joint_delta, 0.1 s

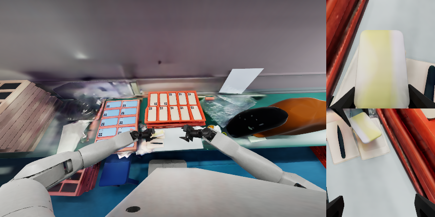R joints 2 -50 42 108 -14 -19 30, 368 -94 174, 22 71 -67, 95 -30 0, 76. L joints 22 54 -76 -90 28 -1 19, 379 135 73, 21 -72 -66, -96 -28 0, 54. Torso joints -121. Base. Head 0 60. Camera 161 58 929, 51 0 -86, 0 -100 0

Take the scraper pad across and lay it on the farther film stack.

R531484471528476482461501 L495486503529504488486489
